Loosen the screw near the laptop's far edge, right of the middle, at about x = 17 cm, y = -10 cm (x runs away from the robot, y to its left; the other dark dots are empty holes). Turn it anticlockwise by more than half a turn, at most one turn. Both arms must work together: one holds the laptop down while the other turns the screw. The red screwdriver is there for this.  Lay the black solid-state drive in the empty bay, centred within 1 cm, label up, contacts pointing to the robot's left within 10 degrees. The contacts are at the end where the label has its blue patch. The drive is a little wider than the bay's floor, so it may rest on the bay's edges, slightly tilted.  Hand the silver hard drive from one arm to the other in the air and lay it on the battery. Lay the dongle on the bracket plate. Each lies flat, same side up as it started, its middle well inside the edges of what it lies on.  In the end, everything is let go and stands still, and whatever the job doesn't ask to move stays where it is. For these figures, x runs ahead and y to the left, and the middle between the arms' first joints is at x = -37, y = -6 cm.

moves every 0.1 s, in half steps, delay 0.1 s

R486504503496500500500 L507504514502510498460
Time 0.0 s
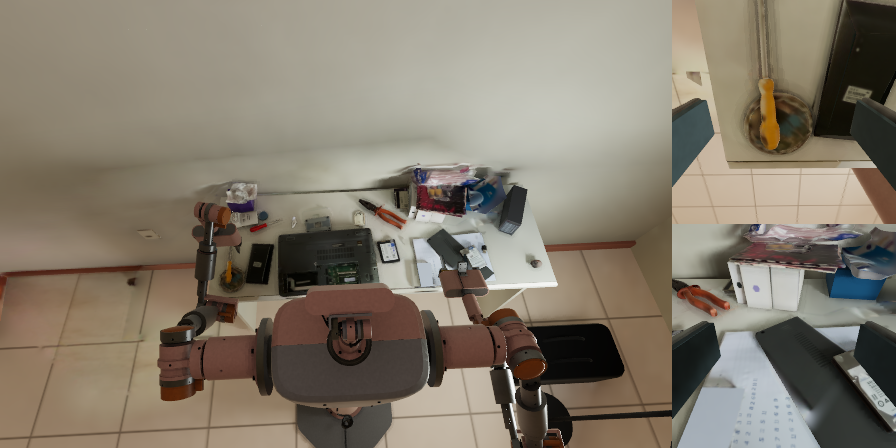C561 R602816388496535594600500504078e620795237 L394818394501600501600499506078e390798333

R473500511494500498500 L515504529506522496460
R443510519484498497500 L533514556514546493474
R419518526476496497500 L550522578521568489490
R396522533470494499500 L560530593527580487495
R386528537468494498500 L563532603533586490500
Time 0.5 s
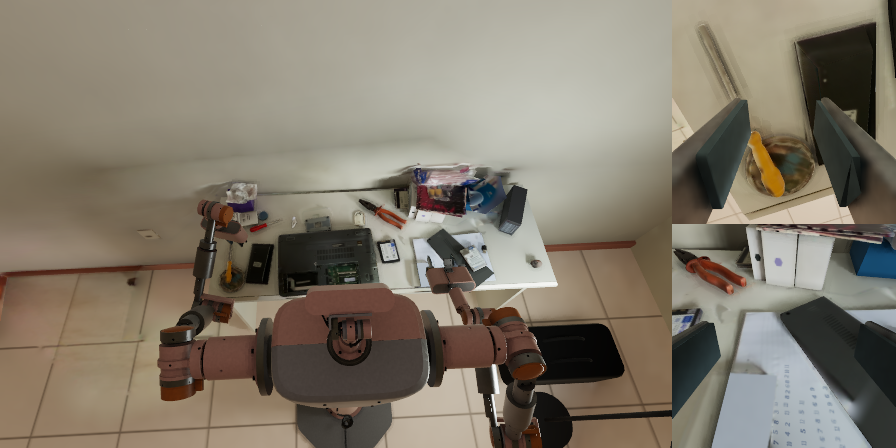C561 R589823390494550586600498508078e608803247 L403822406511599510594493465035e386797334

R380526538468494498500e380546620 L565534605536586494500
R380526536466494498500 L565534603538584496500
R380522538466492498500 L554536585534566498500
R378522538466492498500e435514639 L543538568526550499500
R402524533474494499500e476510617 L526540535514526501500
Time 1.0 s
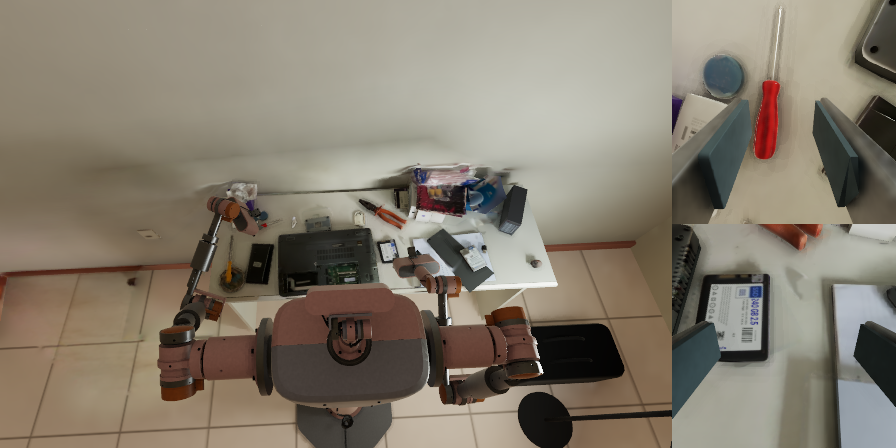C561 R560832397491575565599499514078e583812275 L419832431530592526547510412035e380793336

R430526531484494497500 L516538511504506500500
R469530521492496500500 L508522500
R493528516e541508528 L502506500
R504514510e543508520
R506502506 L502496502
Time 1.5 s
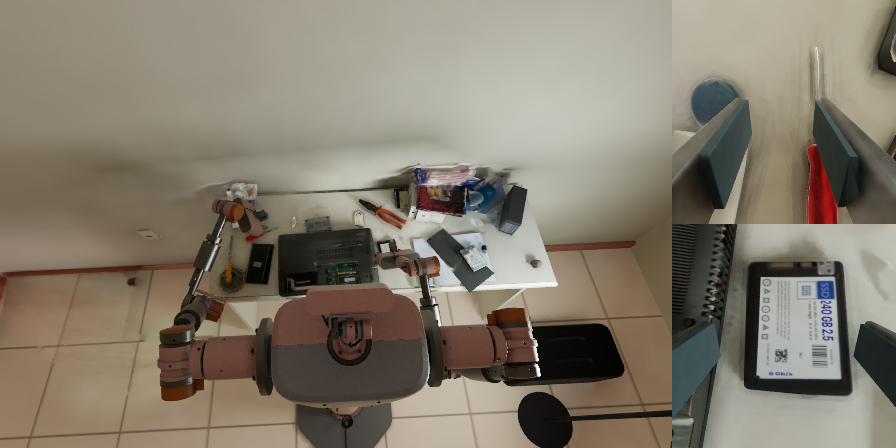C561 R548840402490582556598501517078e582814291 L421838434533590527541513409035e380794336

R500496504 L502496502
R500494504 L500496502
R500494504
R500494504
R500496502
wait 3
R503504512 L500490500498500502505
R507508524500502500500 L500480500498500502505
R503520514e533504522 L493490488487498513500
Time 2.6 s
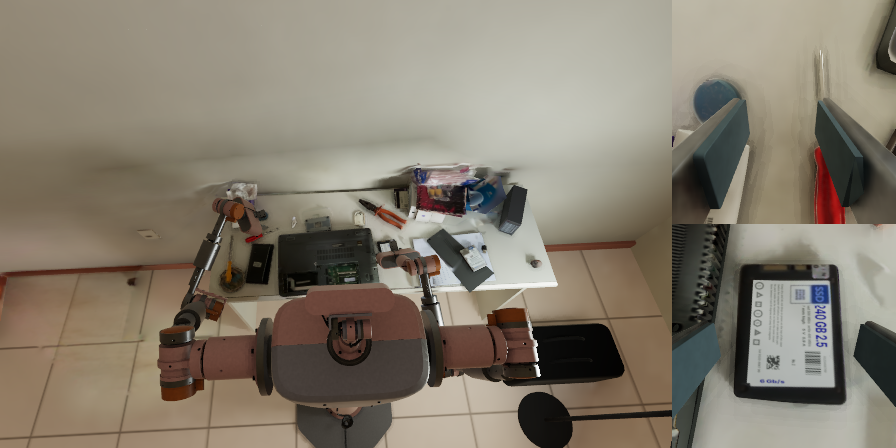C561 R548841404490582556598500518078e584814293 L421837434532591527540513409038e381792338

R498528500e544506510 L485506471477496525500
R500520496 L484512459470496535500
R500508498 L480514453464494540500
L488508465473496531500
Re525502513 L493504480483498519500
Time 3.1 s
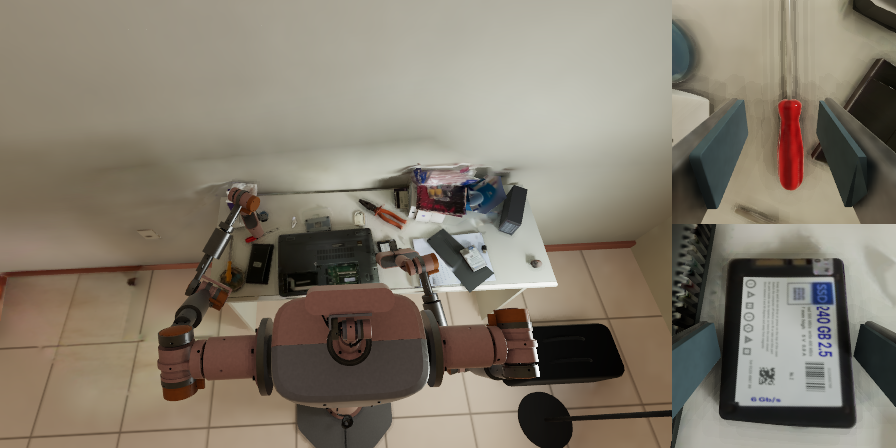C561 R548844405490582556599500517078e589815295 L417838425507600505542501409039e385787346

R500500498500500500488e525502513 L496502490492500510500
R502498500500498498488
R500500500500500500493
R500500500500502500493
R500500498500500500493
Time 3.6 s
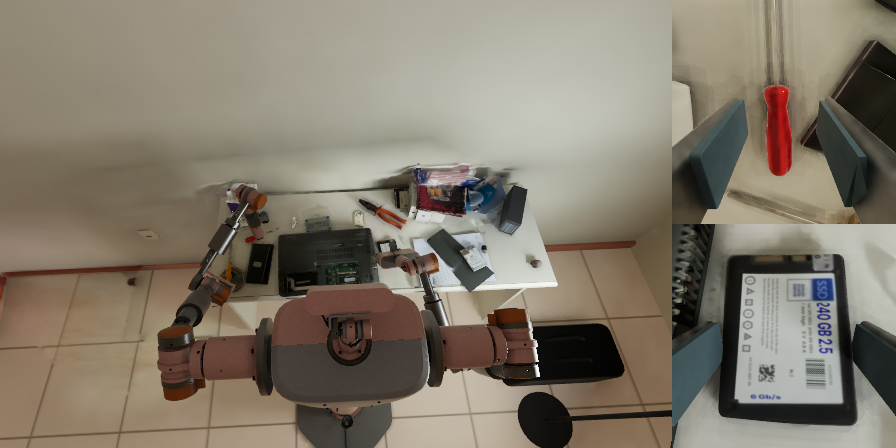C561 R548845405490582556599500517073e592815296 L417839423500600499542499409039e387784350

hold
hold
hold
hold
R500482504 L496520502
R498462506 L490538504502498498500
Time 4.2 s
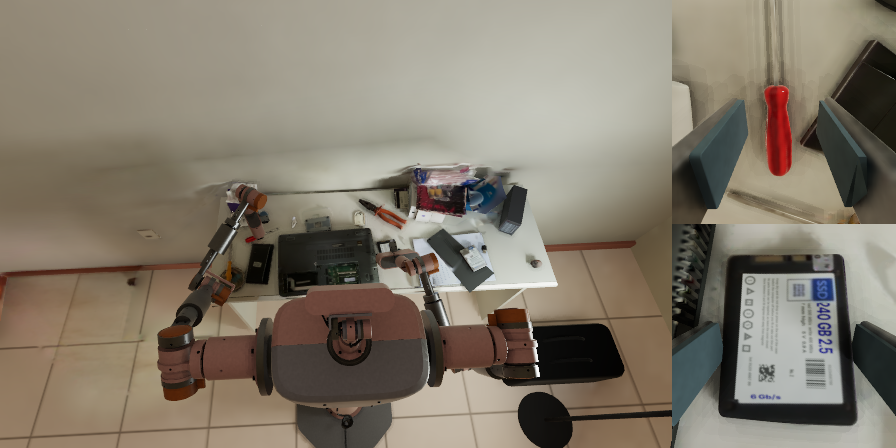C561 R548844404491582556599500517073e592815297 L416839423500600499542499409039e387784349

R484446499500496500490 L496542502
R474442493498490500490e500496542 L502540498
R435456477494472498504e504494552 L502524498500500500461
R404470465492454494500 L502508498500500500461
R382484454490442494490 L502500500500500500481
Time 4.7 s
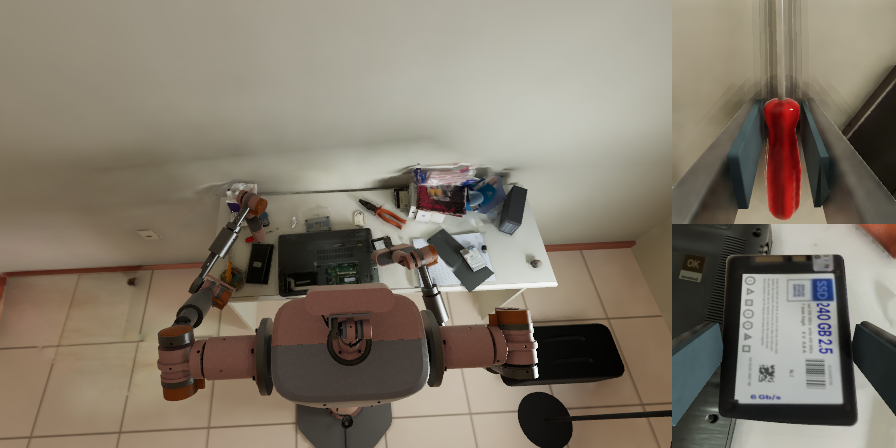C561 R540833401484584551595499531073e591814306 L416846424501600500543500410018e387786348

R374488454490438496490 L500502498498500500485
R368490450490438498504 L500502500498500500485
R366490450492436500500e481478569 L500500500500500500485
R364488450496436504490e485476569
R368488454498436504490
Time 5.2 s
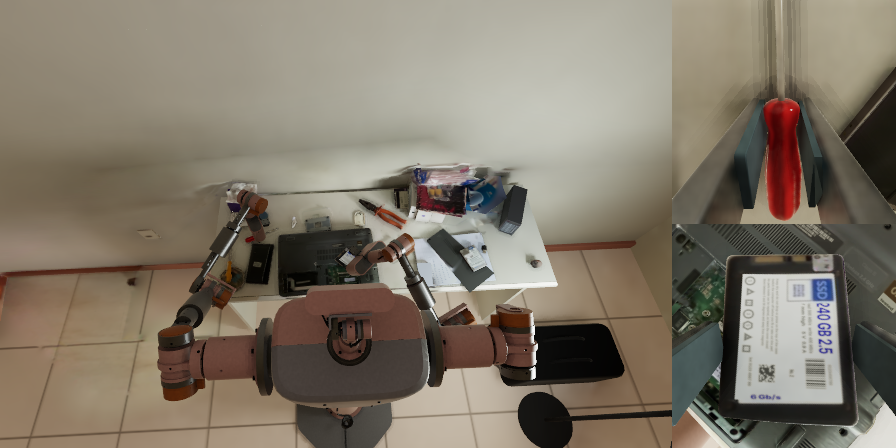C561 R507831389464588529563501577073e585810320 L416847424501600500543500410017e388786348

R370490452500436506504
R366490450502436510500
R372494450503440512490e469468553
R380494452503444514490e471464557
R414508466502458510504
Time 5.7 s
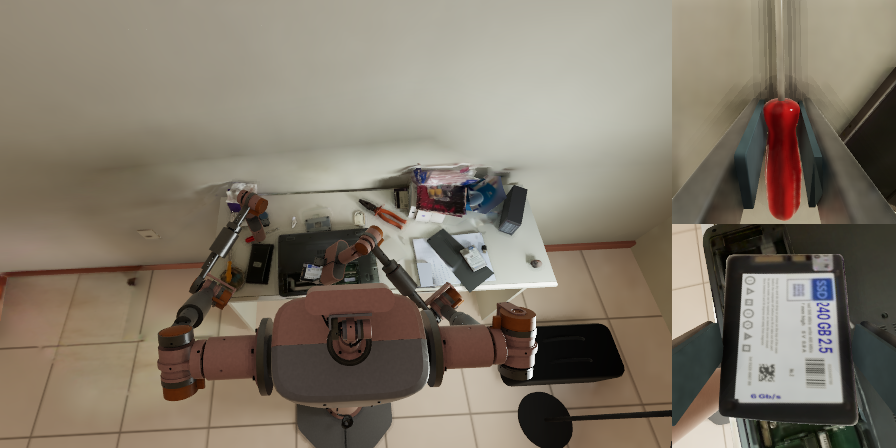C561 R475829376447584504511502599073e576803332 L416847424501600500543500410017e388786348

R439516477500472506500
R473528489500486502490
R496536494e523500513
R504524498500500500504e525500515
R504512500
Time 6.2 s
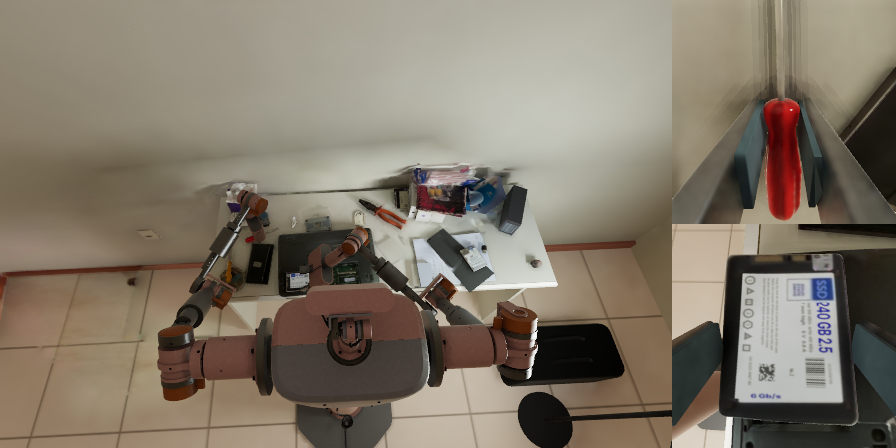C561 R464834371443582494492502600073e573800337 L416847424501600500543500410017e388786348

R500502502500500500490
hold
R500498500500500502504
hold
R500500500500500500490
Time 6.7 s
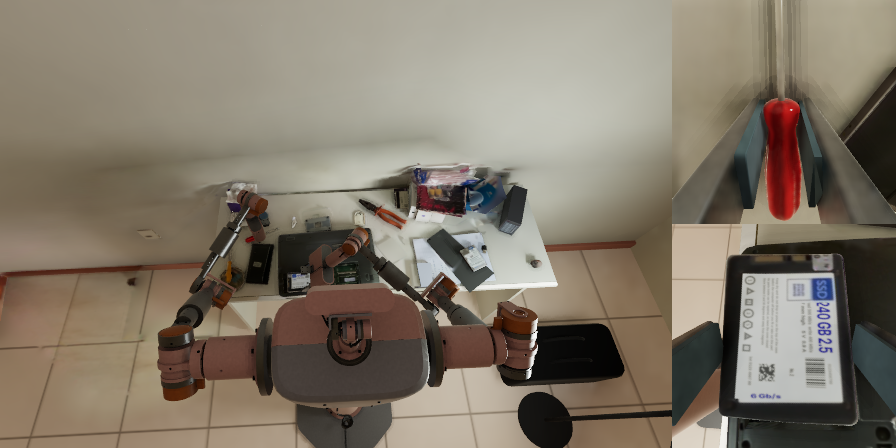C561 R464835371443582494492501600073e575800338 L416847424501600500543500410017e388786348

hold
R500500500500500500504
R502506506 L502480502
R501512514500498500490 L502460504
R502520510 L514440503498488496490
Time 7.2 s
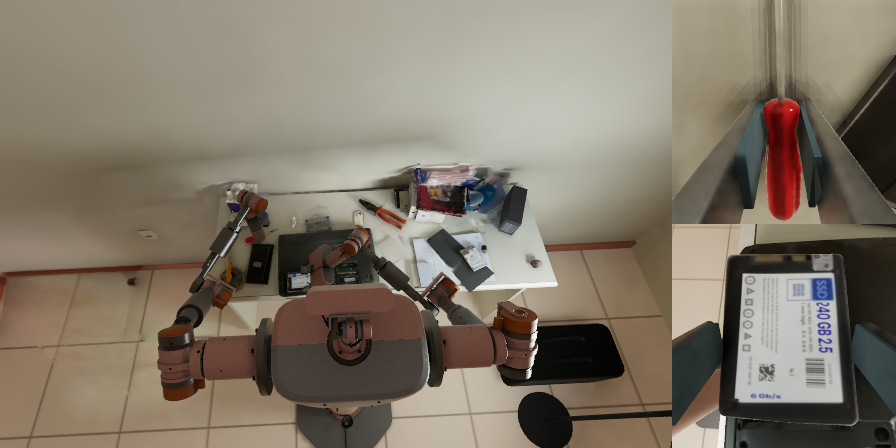C561 R464836372443582494492501600073e575800338 L416845423500600499543499410017e388786348

R502522504500498498504e515494519 L524428499498476490490
R502514500e517492523 L552442492495452476490
R502506502502500498490 L571458485492430466490
L587466484486420459490
R500500498500500500504 L591468484482416457490
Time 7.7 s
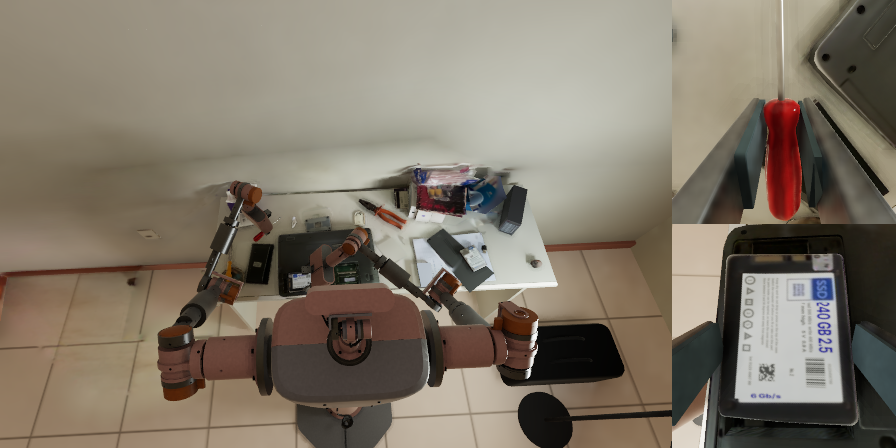C561 R464839373444582494491501600073e577799341 L427831421519598498576484437017e395787348

R500500500500500500514e513492519 L595466486474416457490
R500500500500500500505e515490523 L593466484468420456490e553524474
L593464484462422456490e545520476
L589466484458426456490
L593466486450432456490
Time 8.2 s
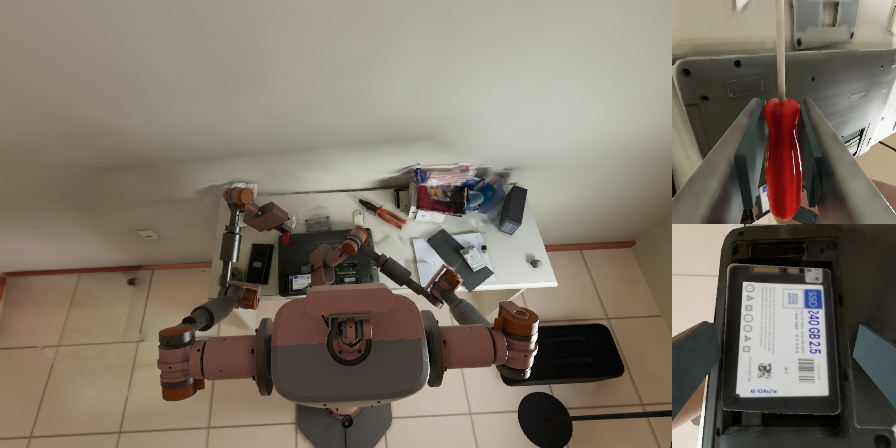C561 R464839374444582494491501600077e578797344 L451823417556583500582445515017e411794342

L595464486444434453490e561512473
Re513490519 L591466486446440455490e548514468
Re513490519 L579472486450450460490
L555478491463466470490
L532486496477478481490e501514478
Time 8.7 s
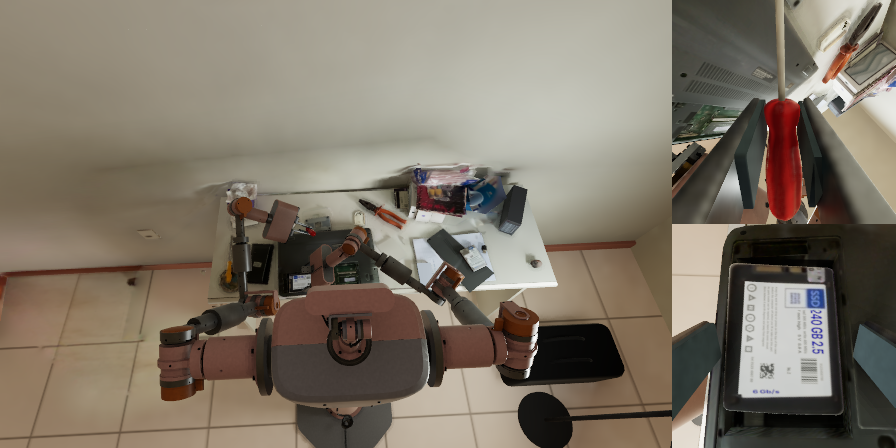C561 R464839373444583494491501600077e580796345 L472815414581558504534446577017e425797335

L512494499490490492490e489512487
hold
hold
hold
hold
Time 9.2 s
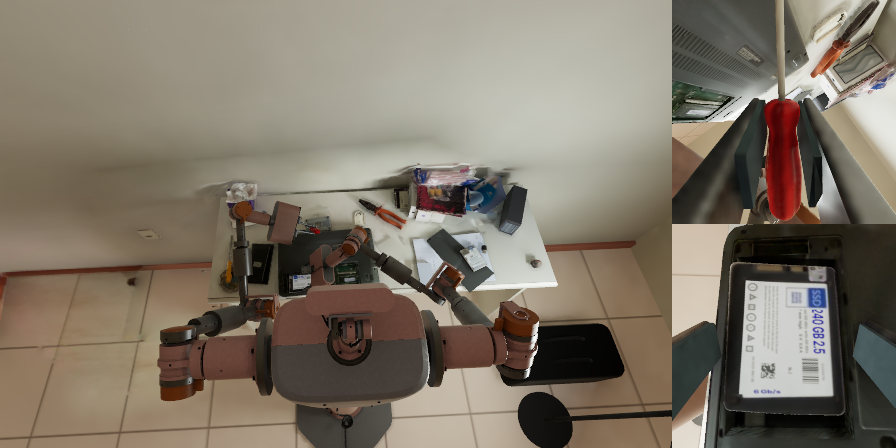C561 R464839373444583494491501600077e580796346 L475814414585553506525450583017e426799332

hold
R498478502
R494458500
R502438510494514502465
R515428519488528501465
R519434523482552503484
R521448523474572505500e512510491
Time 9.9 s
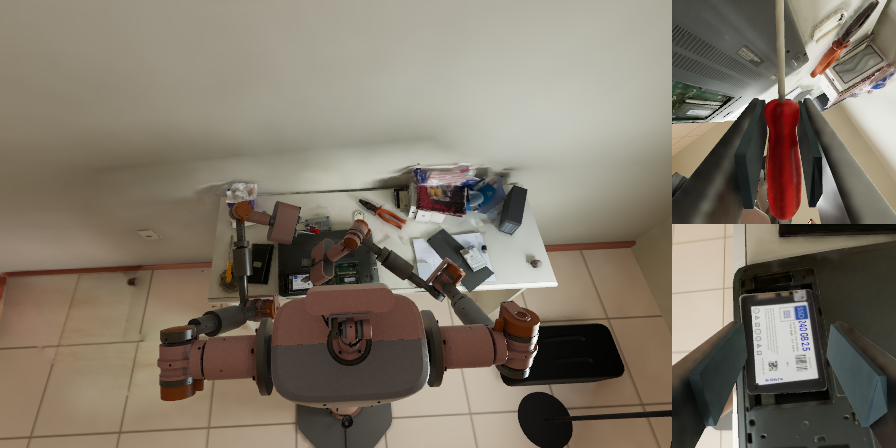C561 R466826376443582498508509599045e579795348 L475814414585553506525450583017e426799332

R523454525470582507500e509514482
R523454525468584506500
R525454527467586512500
R525454529467586516500
R527456529467586520500e485516469
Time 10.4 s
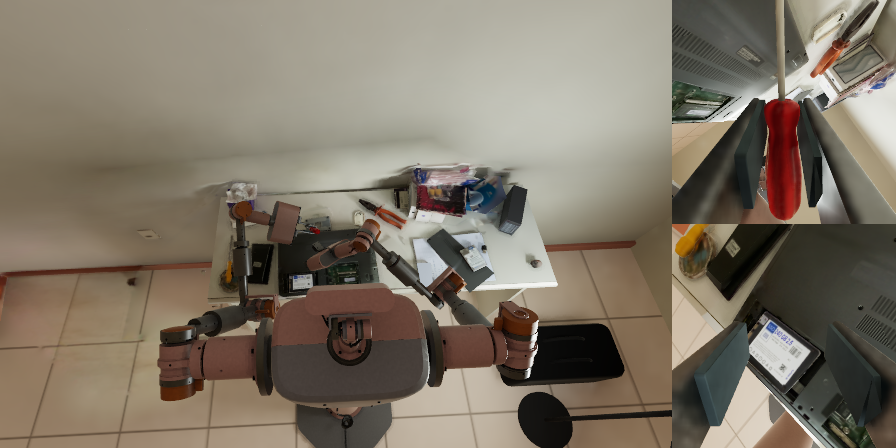C561 R473815383444581519573537558043e579798342 L475814414585553506525450583017e426799332

R525454529469586525500e483512473
R527454531471584529500
R527454529470584533500
R525454527470582537500e472510461
R521454525470580541500e471506469
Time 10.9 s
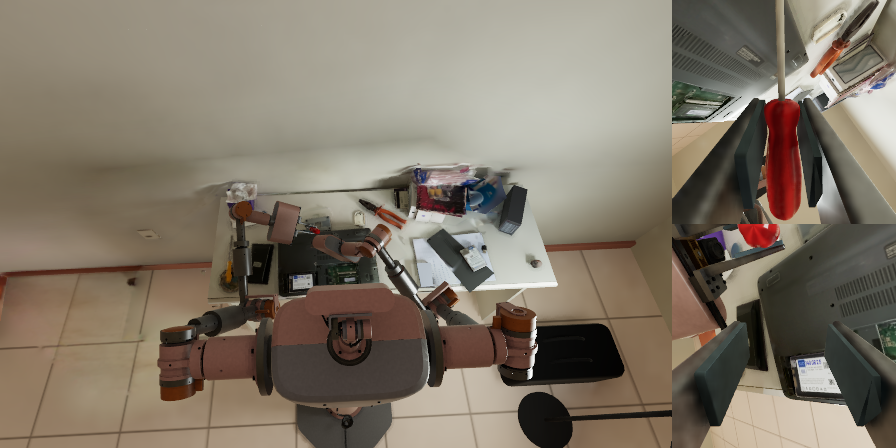C561 R480804391448575540574564477043e572802332 L475814414585553506525450583017e426799332

R521458531474574539500
R518460533476570537500
R506486532483552527500e480496489
R493508530489532518500e503496512
R487520525498512506500
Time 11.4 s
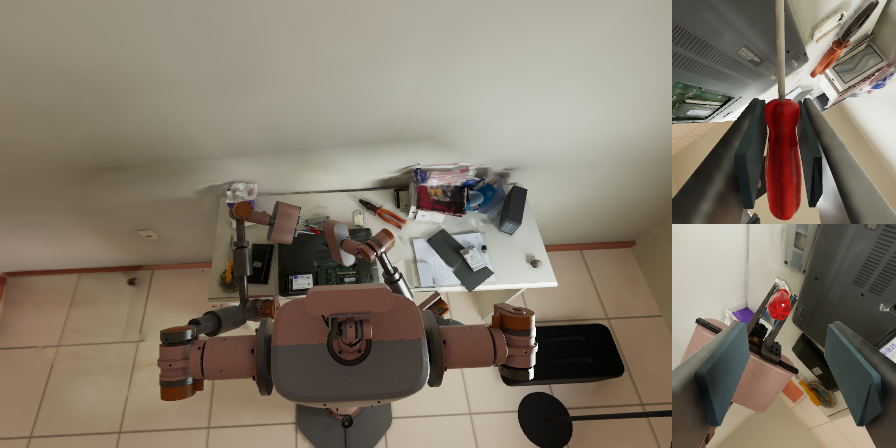C561 R483796399454570555523569431043e564802325 L475814414585553506525450583017e426799332

R485524523
R491516512e519496525
R498506504e519496523
hold
hold
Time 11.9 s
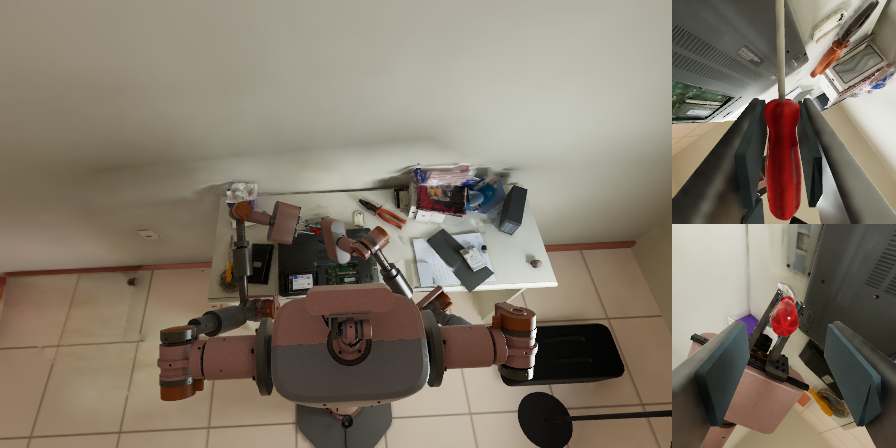C561 R480799403454569556519569430043e567802329 L475814414585553506525450583017e426799332

hold
R494508510496500496500
R487516521490502492500
R478532533494502494500e506476548
R466540534e518482549
R475540531
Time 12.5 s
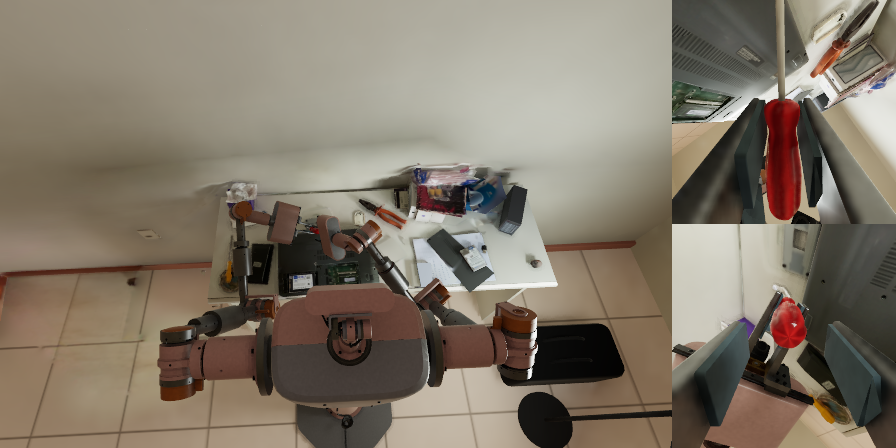C561 R477804407457572554521566428043e566799334 L475814414585553506525450583017e426799332

R483534525
R491518512498500500460e511490523
R498506502498500500460e513492521
R502498502502500498476
R500500502500500500480
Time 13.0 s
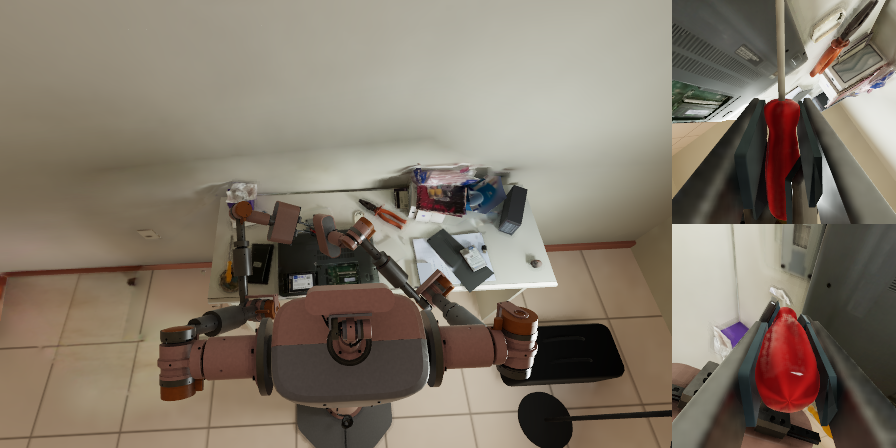C561 R474809411457573553521565427020e569797340 L475813414585553506525450583017e426799332

R500500500500500500480
R500500500500500500480
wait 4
L500500500500500500524
L500500500500500500524
L500500500500500500513
hold
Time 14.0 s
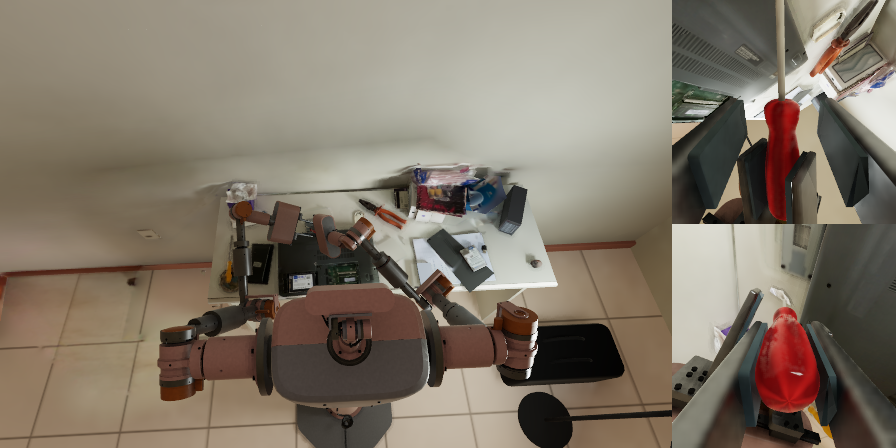C561 R474809411458573554521566427020e569797340 L475813414585553506525450583040e425799332

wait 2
R516498501
R532496500
R552488510484512497490e520480539 L486492501e456508502
R563480519466524496490e503454564 L472482501e436510505
R568470537450540492490 L470492497506502506461
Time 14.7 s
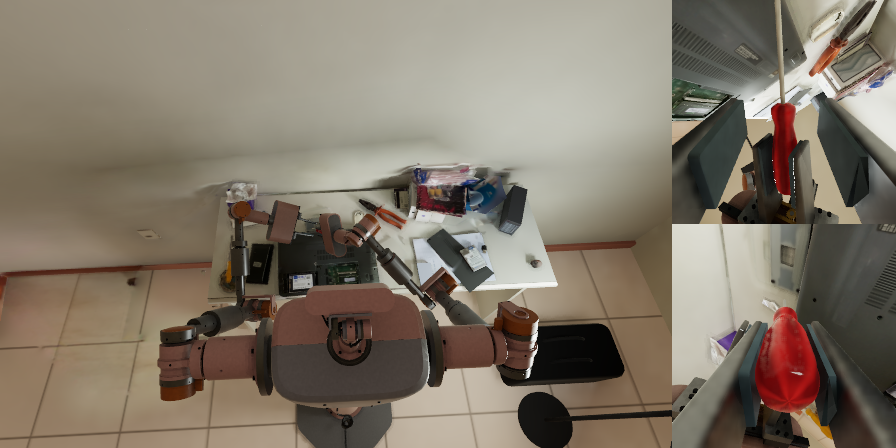C561 R481809411462578549518558421020e571794344 L473812414585553506525450583040e422799332

R572472541435554487490 L480502493512504509461
R564472541437558483490 L518522491529512521480e459518482
R558472537445556479490 L550542492545518532500e457522474
R545484526461538482490e485398563 L575566486558530545500
R535490520475522487490 L585578484564536553500
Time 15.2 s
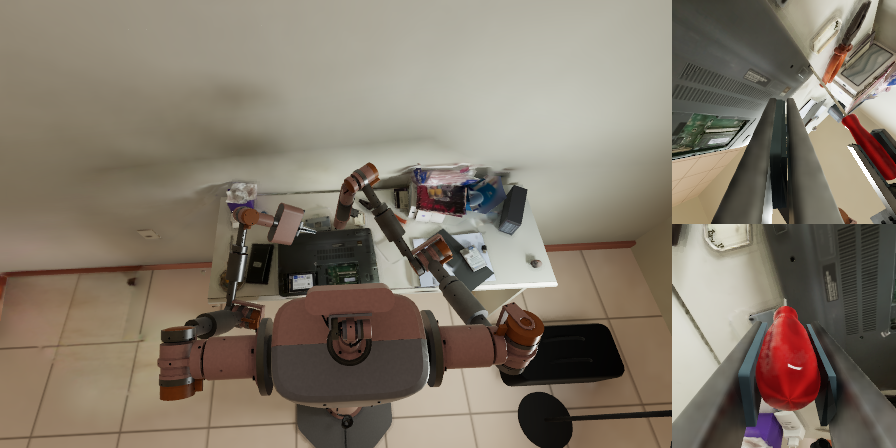C561 R500803422490598515479513403020e562771362 L477817413575565513543437565000e412803329

R525514511486502491490 L571578483550532546500e474508493
R518534505496484496490 L551576484534526534500e460502504
R510536500500480498490 L518564491517514519500
R510532498500482498490 L504544496504504506500
R504516498500492500490 L498522500e480498505
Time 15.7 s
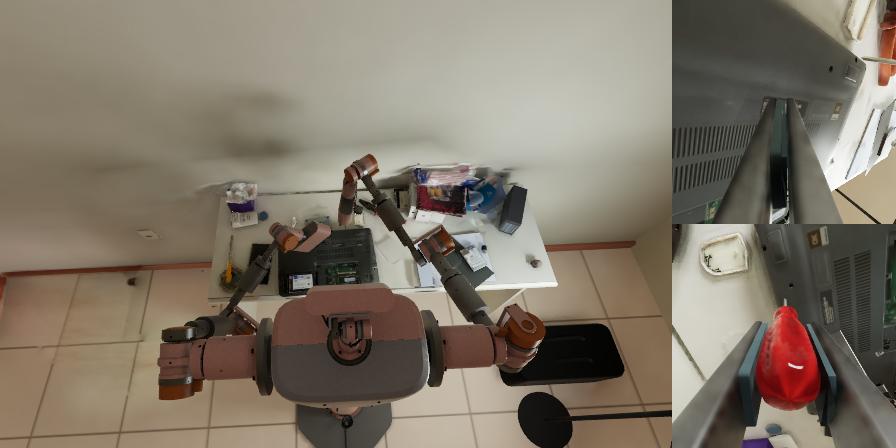C561 R504808423496600506485506401020e562765366 L490834410557578524572438531000e407805327

R502504500 L498508500e482496507
hold
hold
hold
R502506498 L502506498
R504512496 L502514498
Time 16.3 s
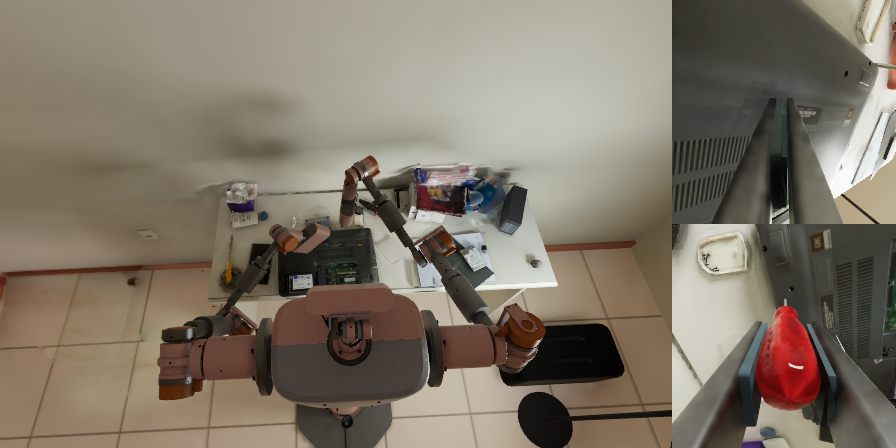C561 R505809423495600506487506401020e563766366 L489836411557579524572439531000e405805327

R506518492 L502516498
R508518492 L500514498e473494511
R508518494 L500512500e467490514
R506516496 L494512502
R502508496 L498508500
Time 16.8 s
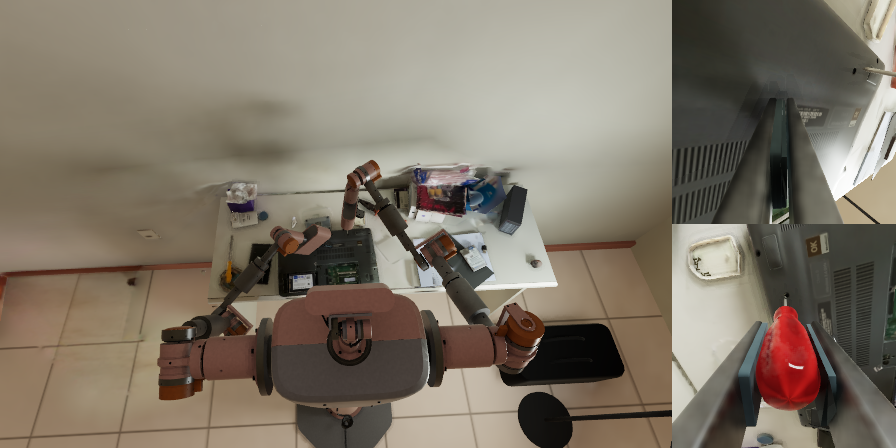C561 R506813421495600506487506401020e565769365 L490839410558578523572438531000e402804328

R502502498 L498504500
hold
L498504500
L498504500
L498504500
L498504500
L498504500
L498504500
L498504500
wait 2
L498504500
R500506500502498498490 L498504500
R502510498
R502512496
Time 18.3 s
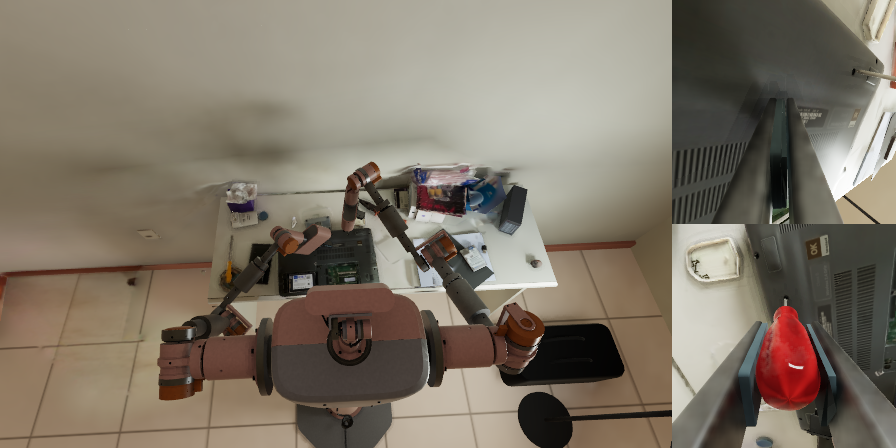C561 R506815421496600507487506401020e565771364 L490839410558578524572438531000e401804328

R502510494
R502508496500486500490 L498504500
R500506496500472498490
R502506496500454496490 L498504500
R502506496502440494490 L498504500
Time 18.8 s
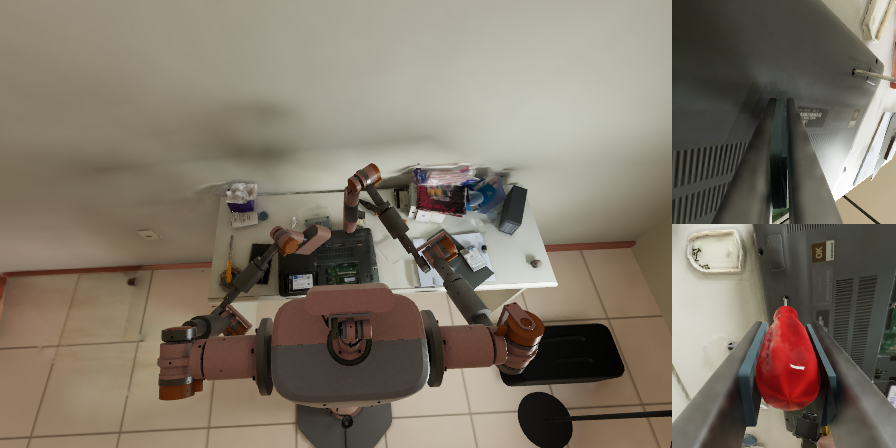C561 R506815421495600508504508400020e567771364 L490839410558578524572438531000e401804328

R504506494502428494490 L498504500
R504506494502418492490
R506506496504416492490 L498504500
R506506496504416492490
R506506498502426494490 L498504500
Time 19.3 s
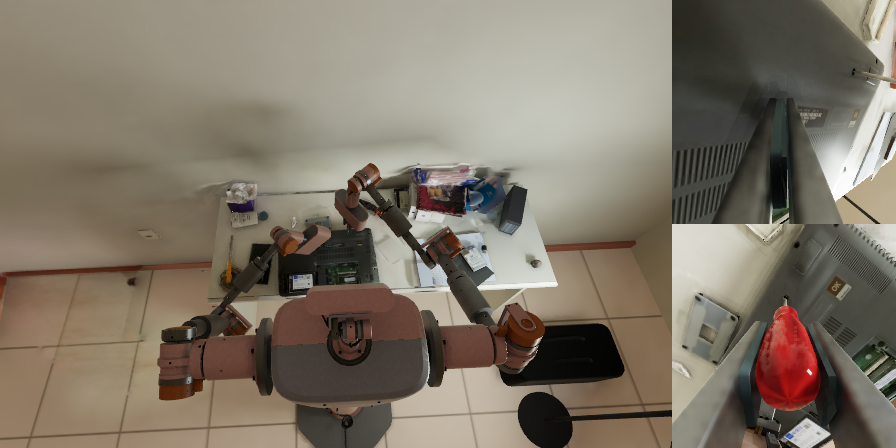C561 R507815419495600508570509429020e571770367 L490839410558578524572438531000e401804328

R506504498502434494490 L498504500
R506504500502450494490e502504498 L498504500
R504506500502464496490e498508494
R502506498500484498490 L498504500
R502504500 L498504500
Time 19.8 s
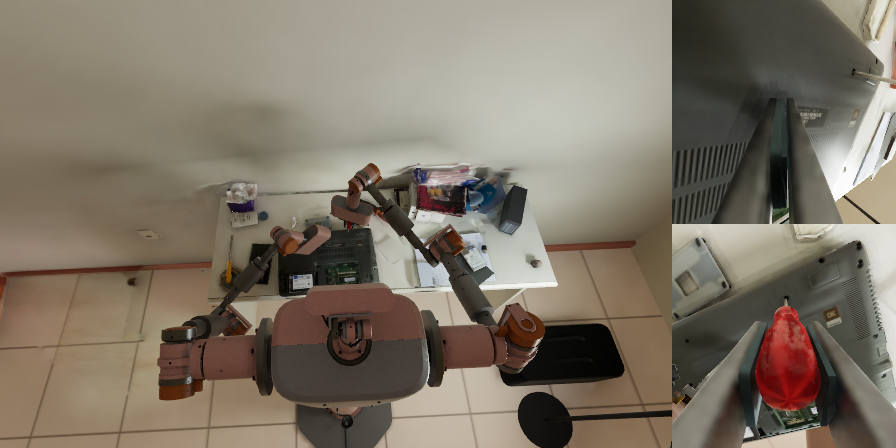C561 R508815419495600508595507470020e573769368 L490839410558578524572438531000e401804328

R502504500
R502506500 L498504500
R502506500 L498504500
R502506498 L498504500
R502506498 L498504500
R502504500 L498504500
R502504500 L498504500
R502506500 L498504500
R502504500 L498504500
R502504500
R502506498
R504506498500484498490 L498504500
R504504500500470498490 L498504500
R506504500502450496490 L498504500
R506504500502434494490 L498504500
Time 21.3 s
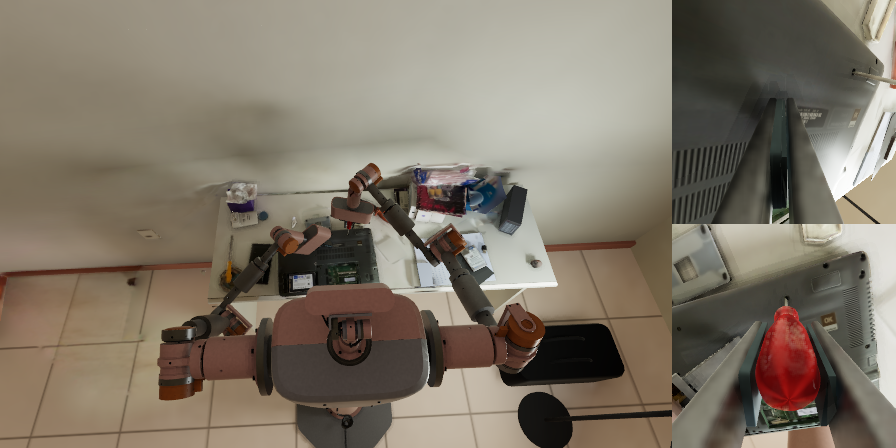C561 R508815419495600507599506488020e574769369 L490839410558578524572438531000e401804328

R506504502504422492490e506500502 L498504500
R508502502504414492490e506500500 L498504500
R506502502504414494490
R506504502504412492490 L498504500
R506504504504410492490
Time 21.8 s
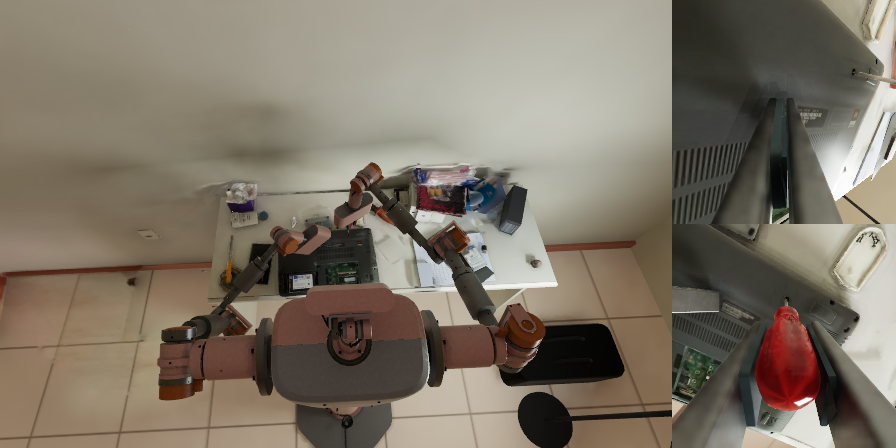C561 R509815419495600508579499561020e577768370 L490839410558578524572438531000e401804328

R506504504504410492490e502496502 L498504500
R506502506504412492490e498500500
R502502504502414492490 L498504500
R502504504502412492490 L498504500
R502504504504410492490 L498504500
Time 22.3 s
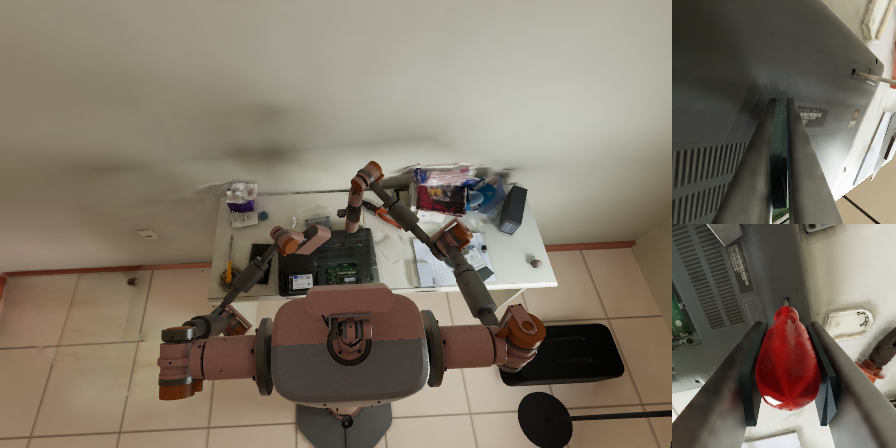C561 R510815421496600508504493600020e578766372 L490839410558578524572438531000e401804328

R502504504504412492490e498500500 L498504500
R500502504504412492490e494504496 L498504500
R498502504502412494490 L498504500
R500502502502412492490 L498504500
R500502502504412492490 L498504500
